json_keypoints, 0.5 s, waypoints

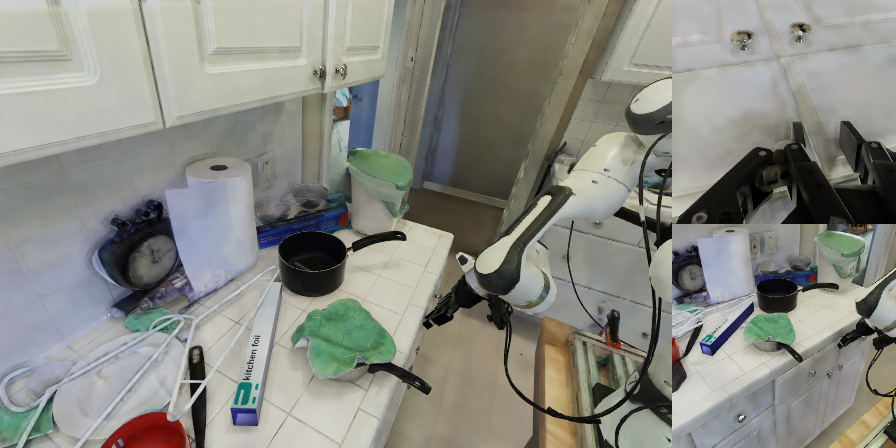R 396 -165 -80, 47 20 -86, -3 98 22, 33. Camera 347 535 598, 39 -76 -52, -87 -49 6
{"arm": {"points": [339.1, -189.1, 23.2, 396.5, -190.6, -85.5, 395.2, -138.5, -73.7]}}

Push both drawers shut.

{"arm": {"points": [319.9, -192.7, 28.4, 377.9, -205.2, -82.0, 375.9, -134.0, -67.1]}}
